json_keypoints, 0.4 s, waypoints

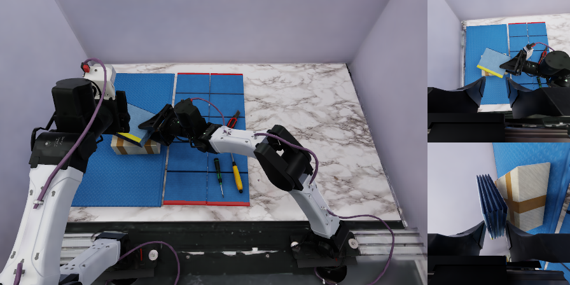R 379 233 120, 45 82 -35, -18 -30 -94, 45. L 316 275 296, 84 -7 -54, -10 -100 -1, 48. Camera -94 40 851, 49 -3 -87, -6 -100 0
{"right": {"points": [325.7, 134.6, 162.3, 385.4, 243.1, 150.9, 373.4, 223.8, 89.9]}, "left": {"points": [215.3, 283.9, 360.9, 312.8, 241.2, 295.8, 319.3, 308.8, 296.7]}}

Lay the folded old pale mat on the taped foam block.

{"right": {"points": [324.2, 135.7, 154.1, 381.0, 236.0, 118.2, 376.1, 227.4, 95.3]}, "left": {"points": [215.3, 283.9, 361.1, 312.7, 241.0, 296.0, 319.2, 309.0, 296.8]}}
